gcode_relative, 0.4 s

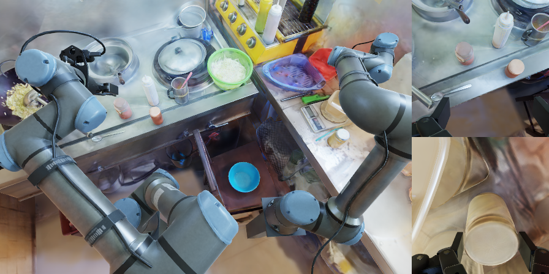R 540 -754 76, -6 -19 -98, 95 -30 0, 62. L 372 359 368, 46 -2 -89, -2 -100 1, 88. Camera -134 25 999, 46 -2 -89, -5 -100 -1

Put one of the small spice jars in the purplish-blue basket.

T1 G91 G1 X0.6 Y-0.1 Z1.5 A0.0 B0.0 C0.0 S21.7
